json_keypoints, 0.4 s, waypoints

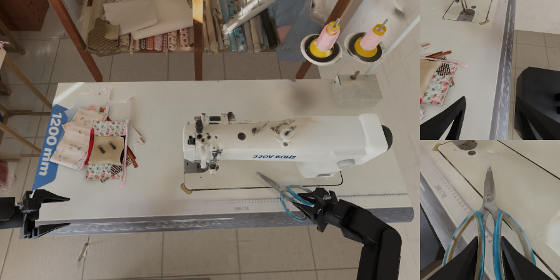R 562 -491 51, 48 62 -62, 79 -61 0, 28. L 528 156 118, 15 -77 -62, -98 -19 0, 61. Base. Camera 424 -201 827, 40 -3 -92, -2 -100 3
{"right": {"points": [504.8, -565.9, 125.4, 543.1, -476.4, 51.1, 581.4, -506.0, 50.9]}, "left": {"points": [510.1, 248.2, 192.2, 488.6, 148.2, 117.6, 568.0, 163.6, 117.9]}, "base": [0.0, 0.0, 0.000]}

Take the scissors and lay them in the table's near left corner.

{"right": {"points": [511.9, -421.4, 130.8, 536.7, -330.0, 54.6, 570.9, -347.5, 54.4]}, "left": {"points": [510.1, 248.2, 192.2, 488.1, 148.0, 117.6, 568.7, 163.7, 118.0]}}
